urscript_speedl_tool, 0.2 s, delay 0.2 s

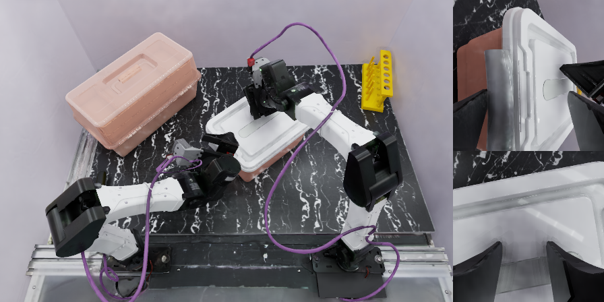R 80 765 603, -33 71 63, 89 0 46, 49. L -35 769 467, -6 30 95, 41 -86 30, 90. Camera 941, -3 86 50, 100 3 0

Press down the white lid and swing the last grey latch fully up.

speedl(in_tool([-0.006, -0.005, 0.004, -0.02, -0.01, 0.01]), a=5) # right
rq_move(115) # right
speedl(in_tool([-0.011, 0.021, 0.009, 0.03, 0.01, 0.12]), a=5) # left
rq_move(8) # left
